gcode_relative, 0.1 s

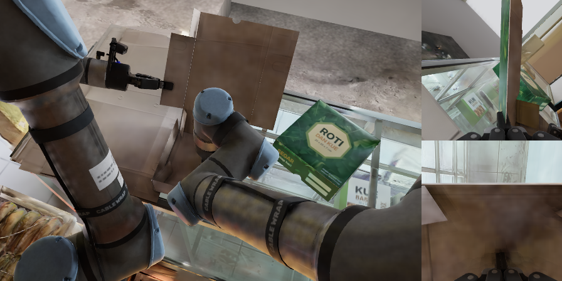R 387 139 16, 9 8 -99, -99 -6 -10, 1. L 540 310 107, 27 -93 -23, -66 -35 66, 2. Camera 5 -2 811, 49 17 -86, 32 -95 0

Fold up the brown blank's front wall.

T1 G91 G1 X0.0 Y0.0 Z0.0 A0.0 B0.0 C0.0 S0.0
T2 G91 G1 X-3.4 Y0.0 Z2.2 A-0.7 B-2.3 C-1.2 S0.0
